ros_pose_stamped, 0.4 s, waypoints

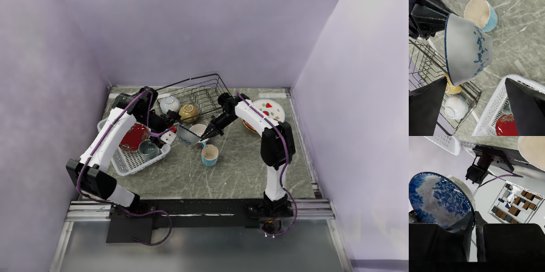R 261 0 209, -34 76 -55, -60 -63 -50, 6. L 257 114 265, -6 -69 -73, -73 53 -44, 91. Camera -178 3 969, 51 -2 -86, -1 -100 1
right_pose: {position: {x: 0.2613, y: -0.0003, z: 0.2088}, orientation: {x: -0.853, y: 0.224, z: 0.294, w: 0.369}}
right_gripper: {position: 0.0057}
left_pose: {position: {x: 0.2570, y: 0.1137, z: 0.2652}, orientation: {x: 0.359, y: -0.857, z: 0.328, w: 0.173}}
left_gripper: {position: 0.0911}

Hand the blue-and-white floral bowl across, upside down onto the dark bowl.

right_pose: {position: {x: 0.2613, y: -0.0006, z: 0.2083}, orientation: {x: -0.853, y: 0.224, z: 0.293, w: 0.368}}
right_gripper: {position: 0.0000}
left_pose: {position: {x: 0.2712, y: 0.0641, z: 0.2052}, orientation: {x: 0.347, y: -0.858, z: 0.344, w: 0.155}}
left_gripper: {position: 0.0918}
